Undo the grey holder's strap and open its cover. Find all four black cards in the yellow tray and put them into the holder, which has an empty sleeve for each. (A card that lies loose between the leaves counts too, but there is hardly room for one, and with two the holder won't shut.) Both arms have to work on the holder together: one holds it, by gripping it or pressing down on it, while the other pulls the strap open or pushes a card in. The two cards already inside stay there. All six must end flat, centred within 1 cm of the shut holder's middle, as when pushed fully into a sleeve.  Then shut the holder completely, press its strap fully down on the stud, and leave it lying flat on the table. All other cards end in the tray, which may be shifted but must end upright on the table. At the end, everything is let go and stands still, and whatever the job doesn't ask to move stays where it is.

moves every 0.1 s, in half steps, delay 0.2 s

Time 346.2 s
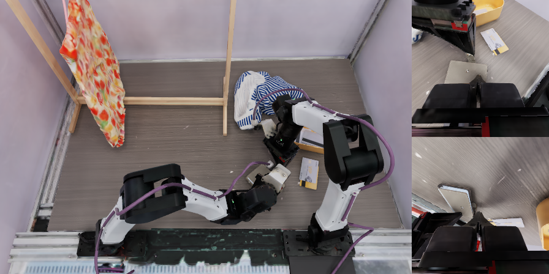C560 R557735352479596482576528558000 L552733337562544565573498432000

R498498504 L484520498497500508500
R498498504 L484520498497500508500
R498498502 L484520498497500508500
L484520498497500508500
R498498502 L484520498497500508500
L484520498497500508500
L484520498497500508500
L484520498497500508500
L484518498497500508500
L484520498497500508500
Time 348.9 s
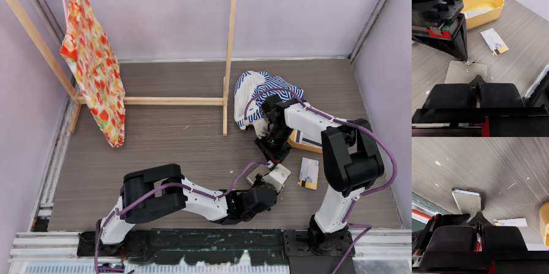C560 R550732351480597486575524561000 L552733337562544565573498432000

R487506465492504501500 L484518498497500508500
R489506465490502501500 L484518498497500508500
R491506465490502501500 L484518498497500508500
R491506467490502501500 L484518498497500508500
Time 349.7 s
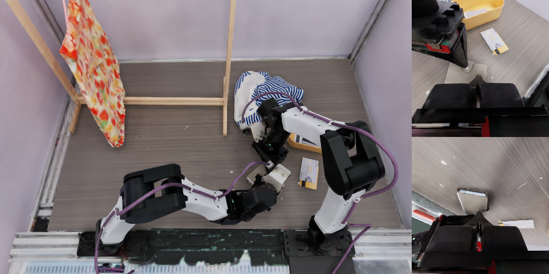C560 R548733347479596484576526560000 L552733337562544565573498432000

R506496505 L484518498497500508500
R506496505 L484518498497500508500
R505496507 L484518498497500508500
R505498507 L484518498497500508500
R503498506 L484518498497500508500
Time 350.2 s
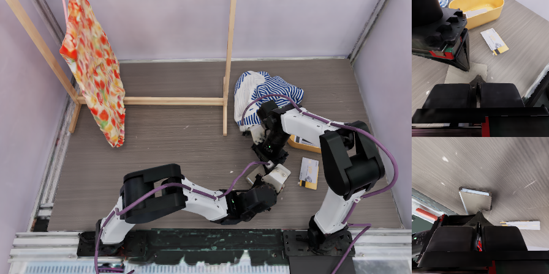C560 R547733346478596482576528559000 L552733337562544565573498432000

R503498506 L484518498497500508500
R503498506 L484518498497500508500
R501498506 L484518498497500508500
R501498506 L484518498497500508500
R501498506 L484518498497500508500
R499498506 L484518498497500508500
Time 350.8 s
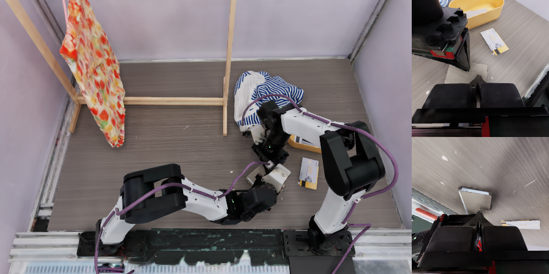C560 R548733345479596482576528559000 L552733337562544565573498432000

R499498506 L484518500497500508500
R499498506 L484518498497500508500
R500498504 L484518498497500508500
L484518498497500508500
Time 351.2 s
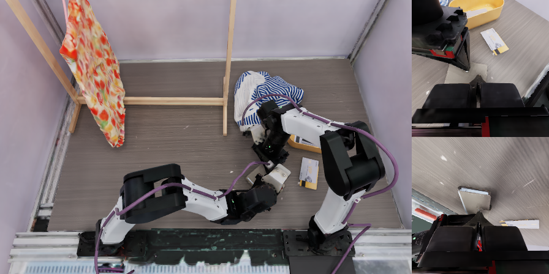C560 R548733346479596483576527559000 L552733337562544565573498432000

L484518498497500508500
L484518498497500508500
R498508500500498500500 L484518498497500508500
R498514500 L484518498497500508500
R496520500 L484518498497500508500
R496524500500496500500 L484518498497500508500
R494530497 L484518498497500508500
R494536495498494500500 L484518498497500508500
R497534494 L484518498497500508500
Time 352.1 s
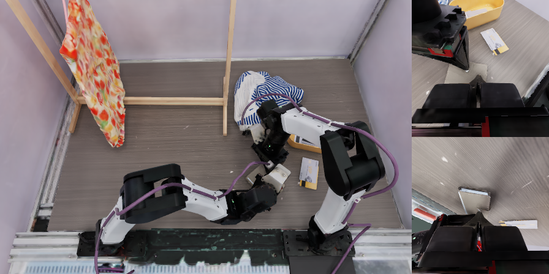C560 R547733346479596484575527560000 L552733337562544565573498432000

R499534490494496499500 L484518498497500508500
R499530488494498497500 L484518498497500508500
R499528486494498497500 L484518498497500508500
R502528484494498497500 L484518498497500508500
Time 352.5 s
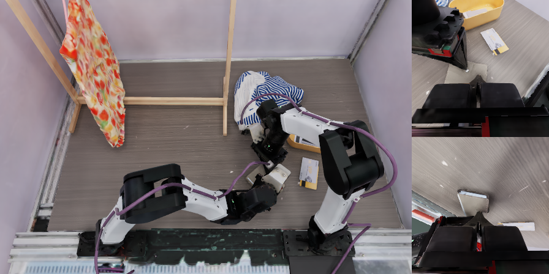C560 R547734348478596485575526561000 L552733337562544565573498432000

R502528484494498497500 L484518498497500508500
R502526484492498497500 L484518498497500508500
R502522484494498497500 L484518498497500508500
R502520484494498497500 L484518498497500508500
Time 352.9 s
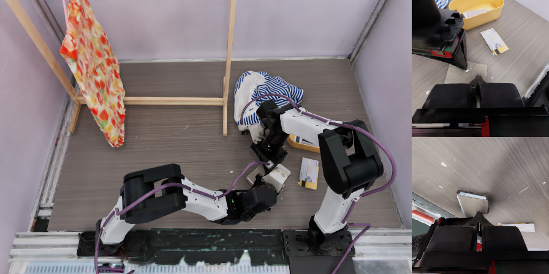C560 R547735348478596485574526561000 L552733337562544565573498432000

R502520484494498497500 L484518498497500508500
R502520484494498497500 L484518498497500508500
R502520484494498497500 L484518498497500508500
R502520484494498497500 L484518498497500508500
R502520484494498497500 L484518498497500508500
R502520484494498497500 L484518498497500508500
R502520484494498497500 L484518498497500508500
R502520484494498497500 L484518498497500508500
R502510484494498497500 L484518498497500508500
R502498484494498497500 L484518498497500508500
R502488484494498497500 L484518498497500508500
R501476486494498497500 L484518498497500508500
R501478488 L484518498497500508500
R501478488 L484518498497500508500
R499480494 L484518498497500508500
R498480500 L484518498497500508500
R498482502 L484518498497500508500
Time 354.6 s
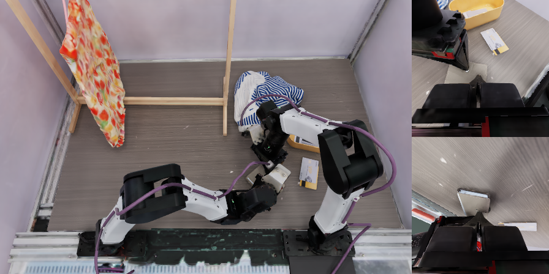C560 R547734346479596483574527561000 L552733337562544565573498432000

R496482504 L484518498497500508500
R495484508 L484518498497500508500
R497488506 L484518498497500508500
R500492504 L484518498497500508500
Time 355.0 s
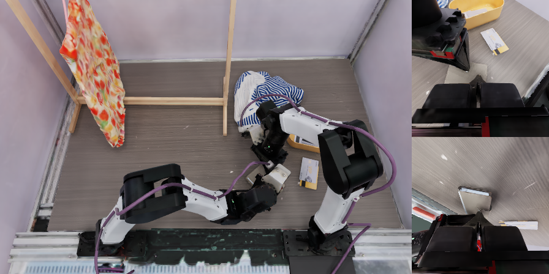C560 R547733346480596481574527561000 L552733337562544565573498432000

R500496502 L484518498497500508500
L484518498497500508500
L484518498497500508500
L484518498497500508500
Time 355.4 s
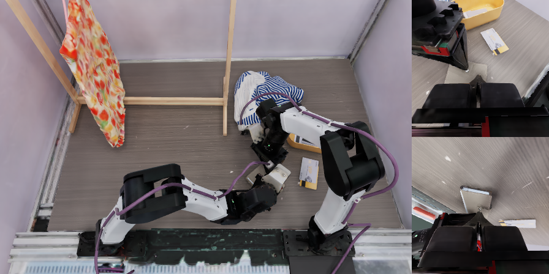C560 R547732346479596483574527562000 L552733337562544565573498432000

R508488503500506498514 L488504499497500508500
R516476504500510496507 L492492497497500508500
R533476507501526494513 L492474497497500508514
R545482509503538490500 L492456495497500508508
R559494510503550488516 L481436490497498506525
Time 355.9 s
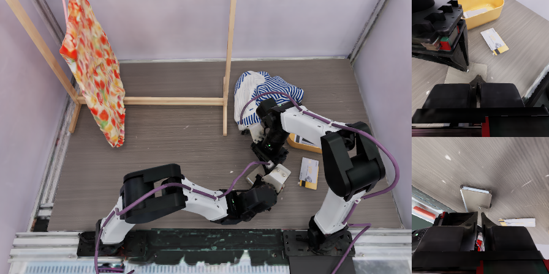C560 R548730346480597483574526561009 L552733337562544565573498432000

R564504504502554484511 L467414487502496502516
R563512496498552484517 L452404477502494496535
R561516492495552485510 L443398470505494488522
R549518491495542487507 L457394472506494481515
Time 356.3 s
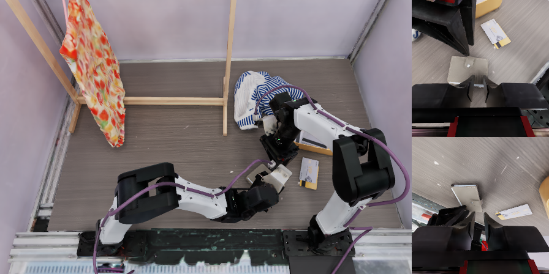C560 R556727350482598492588520544026 L546733334557555561571504430031

R547516493497542488511 L465386470509492473522
R547516495499542488510 L474370477510488463521
R543516496499538490507 L483370486512486459515
R546516499499542490510 L482364484510486457522
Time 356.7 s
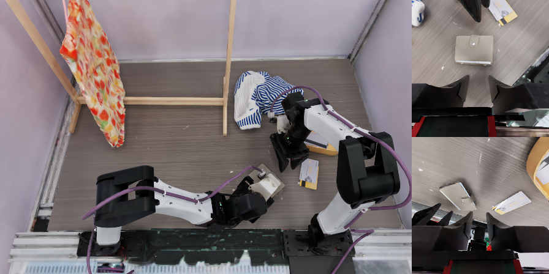C560 R562727350485599494594516529039 L534733327554561558568509427059

R546518499501542488510 L480366484510486457521
R542518498499538490508 L479376488510486459515
R549518497501542488511 L498386498510486459500
R552518501501548488510 L521398512510484459500
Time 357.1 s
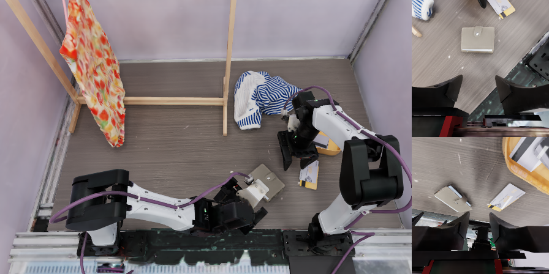C560 R568727350489599497599512512052 L525727321554561558568509427086

R558518500501552486517 L530410519510484461500
R558518500501552486511 L530414519510486463500
R544520498501542488507 L532414519508486461500
R535526495501530490500 L534412518508488461500
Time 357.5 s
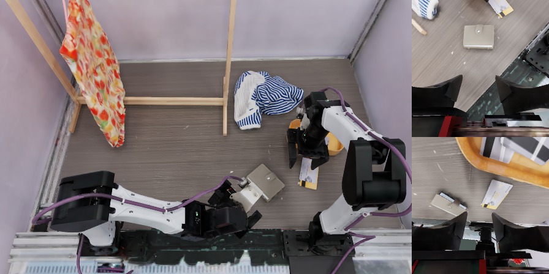C560 R575727351493600500599507492068 L522724319555560559568509427087

R529530493501520494500 L534416518508488461500
R525532490500516496500 L535424514508492465500
R525532490500512496500 L533442509505494470500
R523532492500510496500 L526466505502496480500
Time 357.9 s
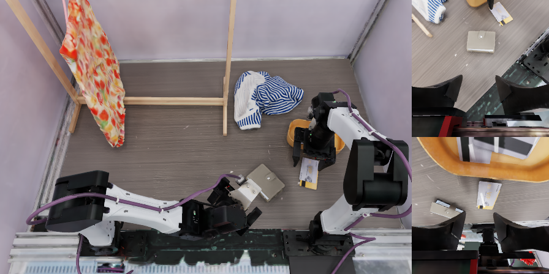C560 R579728352497600501598503480072 L523719320556555562571507430087

R523530492498510496500 L520482502501500488500
R523530492498510496500 L516488500499502492500
R519528492498508498500 L512494497
R515528489496506498500 L506498497
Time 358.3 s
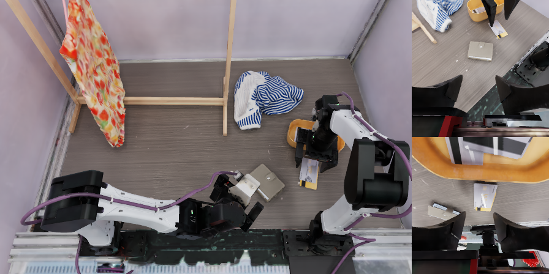C560 R581730352497600502597503477072 L525714322559548565574501432087

R511526489496504498500 L505502494
R509524489 L502502496
R509524489496504498500 L502502496
R509524487496504498500 L502502496
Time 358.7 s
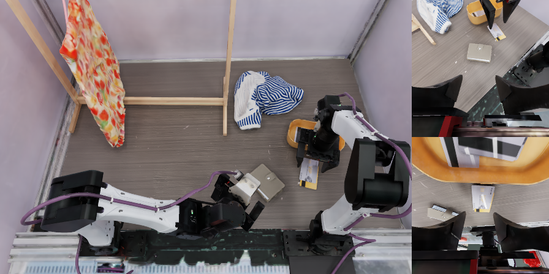C560 R582731352498600503597503476072 L526713322560547565574500432087

R507520489494504497500 L502502496
R505514494
R502508500
R500504500
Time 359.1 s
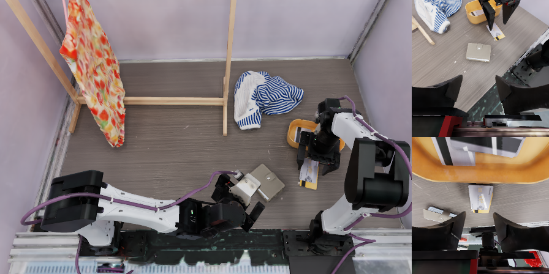C560 R583733350499600502597502475072 L526713321561547564573499431087

hold
hold
hold
hold
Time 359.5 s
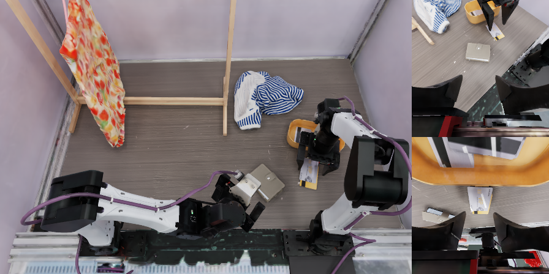C560 R583734351499600501597501475072 L527713321561547564573499431087

L498504502
L498504502
R500512500 L498504502
R502522504500502502500
R501528506
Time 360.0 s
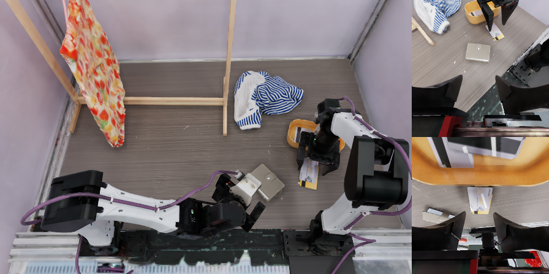C560 R583734351499600501597501474072 L527713321561547564573499431087

R503528508
R503522512
R503518512
R501516510
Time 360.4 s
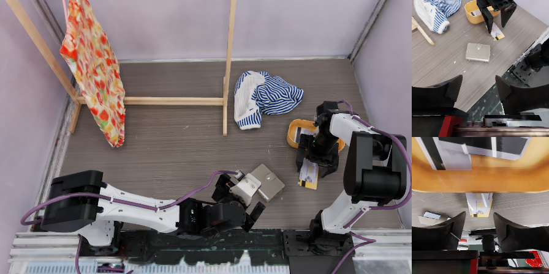C560 R584737350499600499596501474072 L527713321561548564573499431087

R499518508
R499518506
R499512506
R499508506
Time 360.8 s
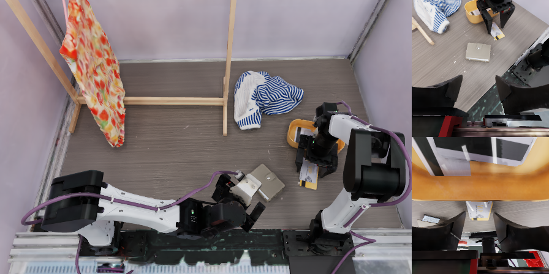C560 R584740351499600500596501473072 L527714321561548564573499431087

R499504506
R499504506
R499504506
R499504506
R499504506
R499504506
R499504506
R499504506
R499504506
R499504506
R499504506
R499504506502502500479
R499504506502502500479
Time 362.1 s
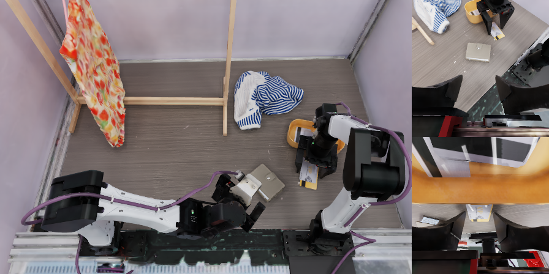C560 R584741351499600500596501473072 L527714321561548564573500431087

R499504506504502502484
R497504506
R497504506
R499504506
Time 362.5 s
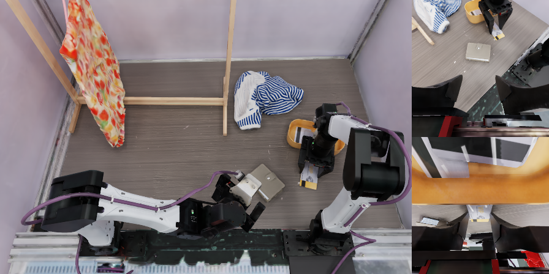C560 R584741351500600500596500473054 L527714321561548564573500431087

R501494510508500501507
R501486514512500499500
R499468508508500501500
R498450500502500500500
R498452500
R498454500
R499462506
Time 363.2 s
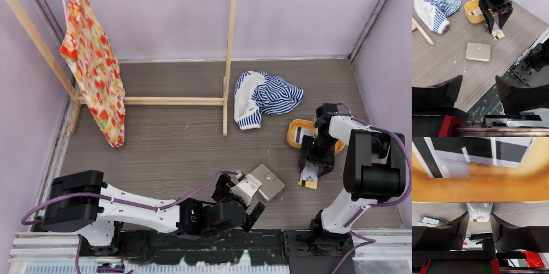C560 R584740351500600501596501473054 L527714321561548564573500431087

R499466508
R499466510
R499466512
R499470512
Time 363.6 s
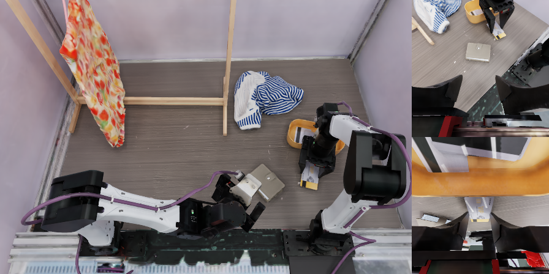C560 R584739350500600500596500472054 L527714321561548564573500431087

R499480506
R498494498
R497502494
R498504498
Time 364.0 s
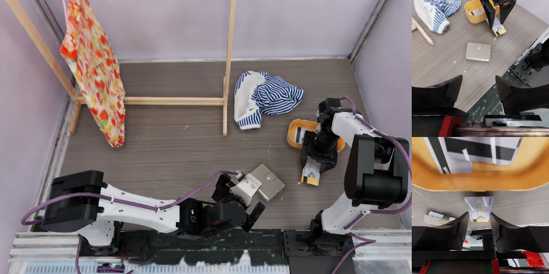C560 R584734352500600503596501472054 L527714321561548564573500431087

R498504500
R498504500
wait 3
R500504498
R500504498
R500504498
R500504498
R498460500498470500500
R496416504498442500500
R505410535500406500500
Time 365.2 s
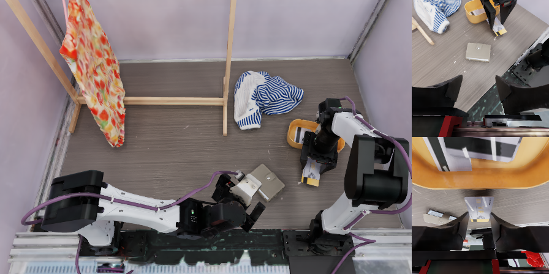C560 R584734352500600502596501473054 L527714321561548564573500431087

R514420562502380500500
R528454577500364500500
R536486582492354499500
R537504588490350499500
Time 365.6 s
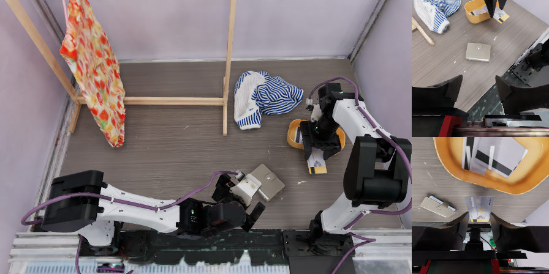C560 R586721361499600505599500517054 L527714321561548564573500431087

R539504596494346499500
R535510592498358500500
R532520584500372502500
R519546552498410502500
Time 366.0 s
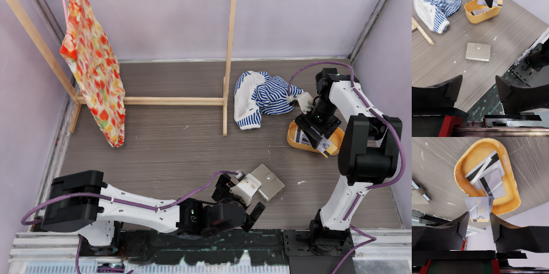C560 R591723373498600500573501569054 L527714321561548564573500431087

R511566529498442502500
R507574515502470502500
R505580509502484502500
R504562504502490502500
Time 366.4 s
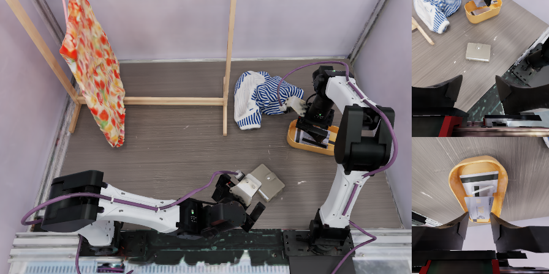C560 R593729380498600497538503592054 L527714321561548564573500431087

R503540508502494502500
R503520506
R504512504
R504512500
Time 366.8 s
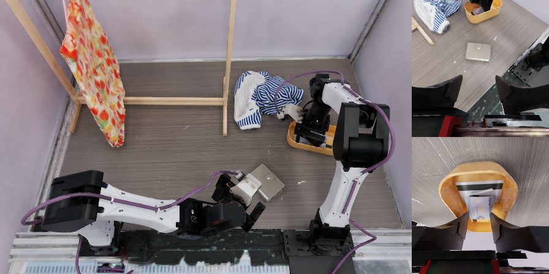C560 R593736381498600497534503594054 L527714321561548564573500431087

R502512498
R502510496
R501510494
R501508494
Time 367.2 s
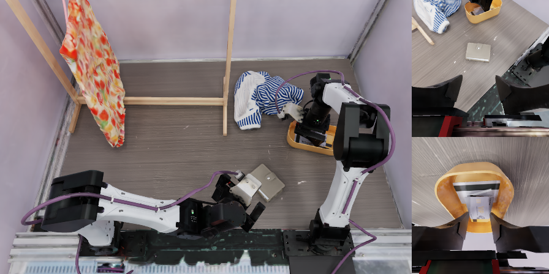C560 R593736382498600499533502594054 L527714321561548564573500431087

R500504498
hold
hold
hold
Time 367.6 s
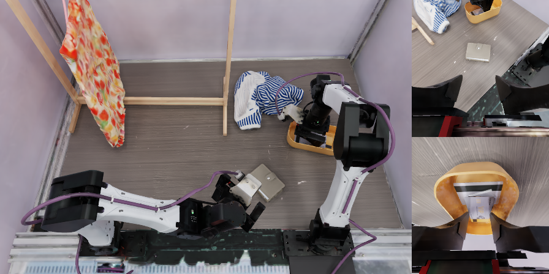C560 R593738381497600498533503594054 L527714321561548564573500431087

hold
R500498500502500500514
R500498500502500500509
R500498500502500500506
hold
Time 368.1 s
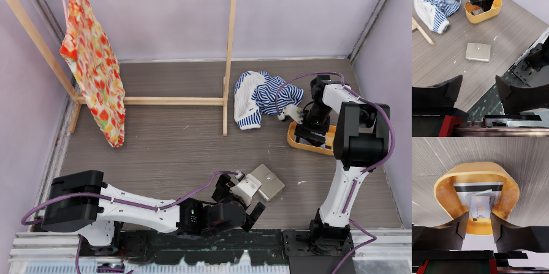C560 R593738381497600498533503594060 L527714321561548564573500431087

hold
hold
R500496500
R501474508508500499500
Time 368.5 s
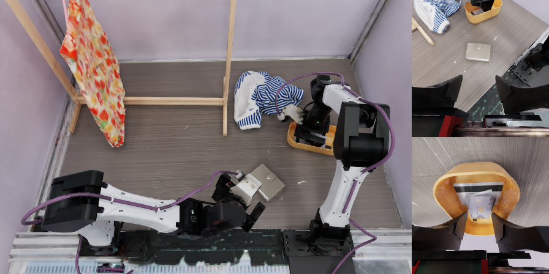C560 R593738381497600498533503594063 L527714321561548564573500431087

R501452514514500497500
R501422510514500497500
R500396504514500497500
R500380500508500497511
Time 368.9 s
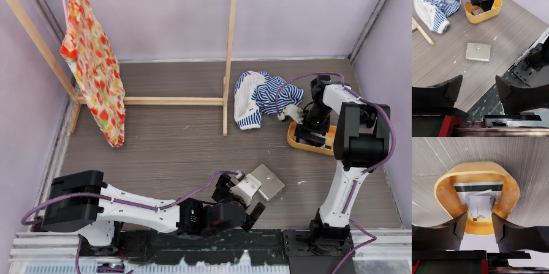C560 R594736382497600501533500595063 L527714321561548564573500431087

R500370500506500497511
R500364502502500498523
R499366494500500498515
R497400488498500498511
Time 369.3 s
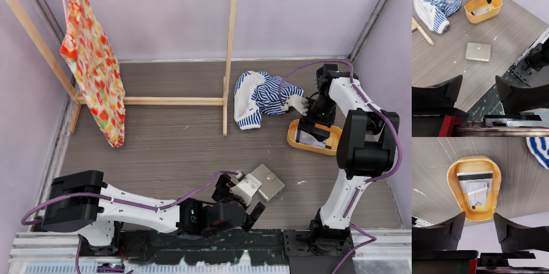C560 R594722383498600506533495594075 L527714321561548564573500431087

R498436484
R498466480
R497476490
R498476498
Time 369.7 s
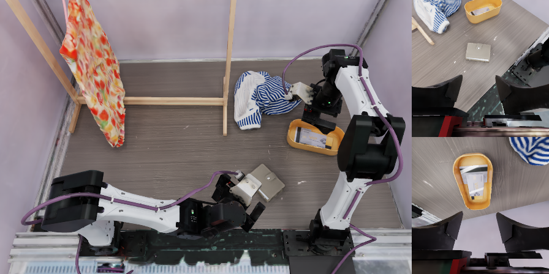C560 R594711383498600506533495594087 L527714321561548564573500431087

R500476502
R500478504
R502480504
R502488502
